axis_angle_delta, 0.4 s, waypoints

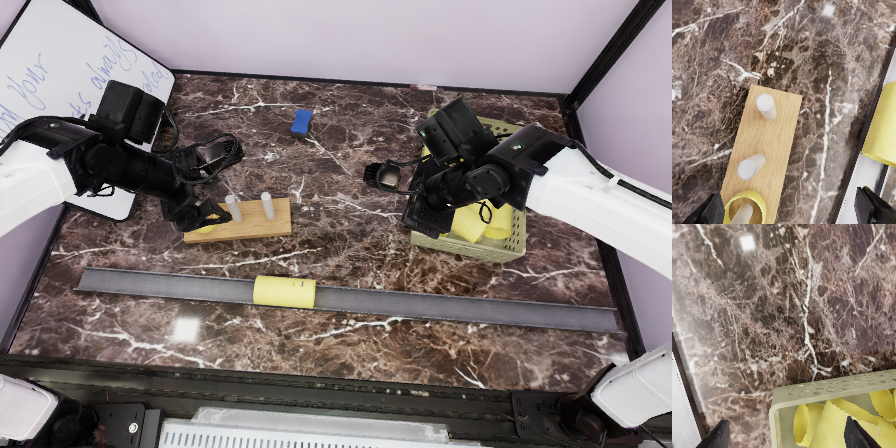R 324 -139 151, 28 30 -91, 93 -33 17, 64. L 340 184 160, 17 -55 -82, -94 -35 3, 74. Camera 0 5 724, 45 -3 -89, -2 -100 2

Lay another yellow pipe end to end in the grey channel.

right position: 2.4 -4.2 1.5; rotation: 0.90 -0.26 0.36 7.2; gripper: 6.5
left position: -1.2 -3.9 3.4; rotation: -0.91 -0.40 -0.05 13.2; gripper: 8.6
